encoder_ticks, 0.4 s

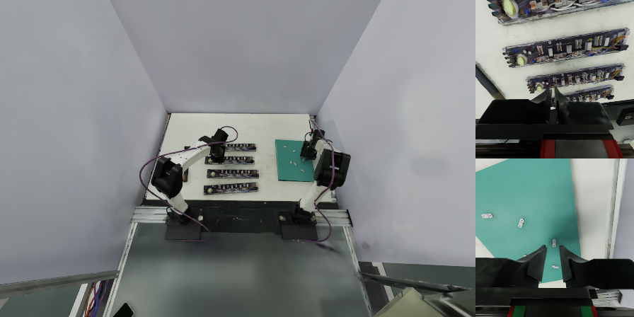R joints -18 106 68 -30 -1 1, 370 -415 45, 39 -9 -92, -31 -95 -4, 26. L joints -32 99 75 -47 -6 -22, 309 119 107, 34 -9 -94, -15 -99 4, 5. Camera -175 7 967, 50 1 -86, 0 -100 -1
1846,3254,2827,1707,2035,2055,26,1681,3178,2900,1517,1985,1792,5

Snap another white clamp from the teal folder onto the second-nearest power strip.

1841,3289,2827,1733,2035,2056,27,1609,3253,2923,1464,1982,1724,5
